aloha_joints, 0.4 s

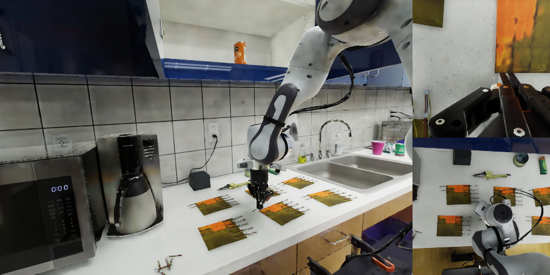R joints -11 21 13 -140 -14 158 -83, 475 31 33, -2 0 -100, -100 -9 2, 5. Camera -46 487 424, 91 -39 -13, -40 -91 -5
[-0.199, 0.364, 0.229, -2.439, -0.236, 2.761, -1.457, 0.06]

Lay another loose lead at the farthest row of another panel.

[-0.189, 0.408, 0.202, -2.436, -0.256, 2.826, -1.440, 0.00]
